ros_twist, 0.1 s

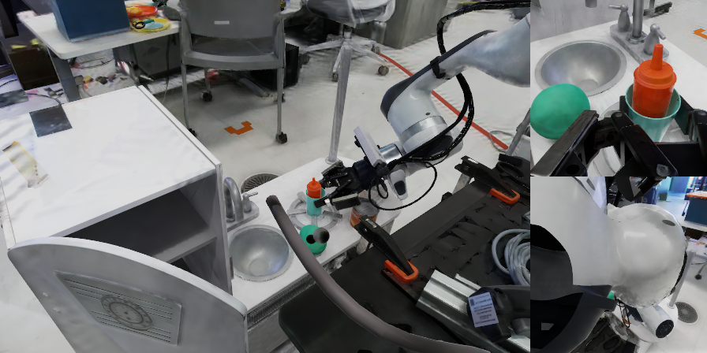R 608 3 69, 39 80 -45, 90 -44 1, 47. Camera 124 463 685, 65 -41 -64, -54 -84 0

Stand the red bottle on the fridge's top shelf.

twist: {linear: {x: -0.001, y: -0.003, z: 0.009}, angular: {x: 0.00, y: 0.00, z: 0.00}}
gripper: {position: 0.007}
